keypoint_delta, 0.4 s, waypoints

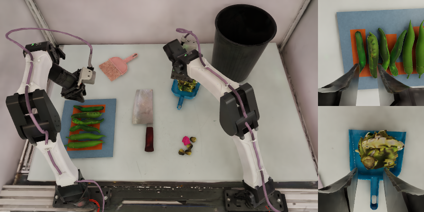R 86 865 653, 16 79 59, 97 0 -25, 38. L -308 819 531, 57 82 -2, -1 -1 -100, 26. Camera 968, -2 86 51, 100 2 0

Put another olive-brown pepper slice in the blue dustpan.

R520487404446521448455513506 L500500500500500495500500504
